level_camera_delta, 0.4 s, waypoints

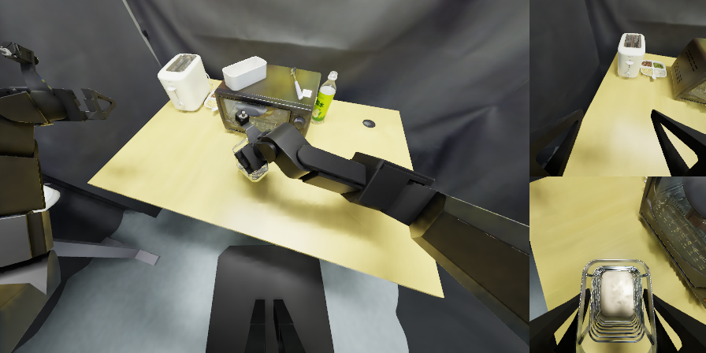R -44 365 286, -45 79 42, 70 1 72, 75. L -472 253 378, 1 50 87, 100 0 -1, 100. Base. Camera 500, 0 87 50, 100 0 0

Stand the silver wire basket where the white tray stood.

R411505500502469501496 L500500500500500500501 B500500500
